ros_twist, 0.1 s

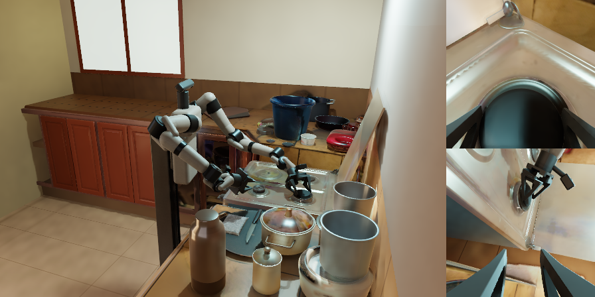R 453 -313 150, 60 69 -42, 40 20 90, 32. L 679 -98 33, 48 -71 -51, -83 -56 0, 74. Base. Camera 652 -1643 807, -23 91 -34, 97 24 0

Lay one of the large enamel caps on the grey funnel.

right_twist: {linear: {x: 0.000, y: 0.000, z: 0.000}, angular: {x: 0.00, y: 0.00, z: 0.00}}
right_gripper: {position: 0.032}
left_twist: {linear: {x: 0.002, y: 0.004, z: 0.004}, angular: {x: 0.00, y: 0.00, z: 0.00}}
left_gripper: {position: 0.033}
cmd_vel: {linear: {x: 0.000, y: 0.000}, angular: {z: 0.00}}
